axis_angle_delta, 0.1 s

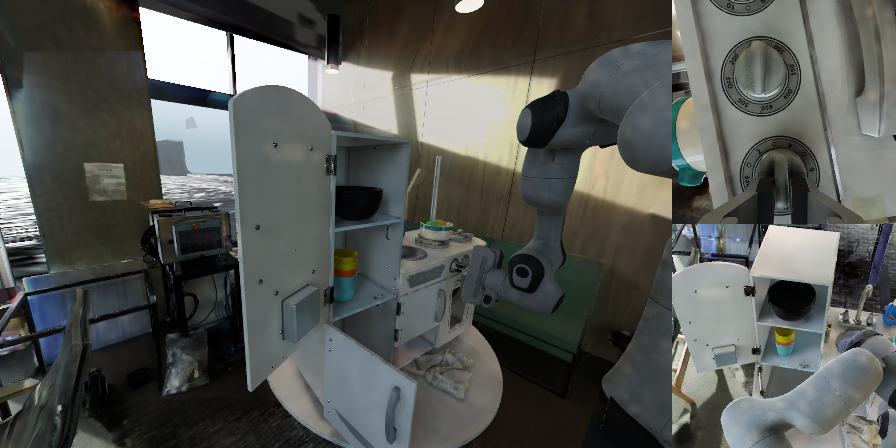R 472 -393 400, 100 -5 0, 1 20 -98, 9. Camera 63 485 755, 77 -59 -23, -60 -80 2

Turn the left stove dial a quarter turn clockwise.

position: -0.1 -0.5 -0.1; rotation: -0.36 0.48 -0.80 0.3; gripper: 0.8
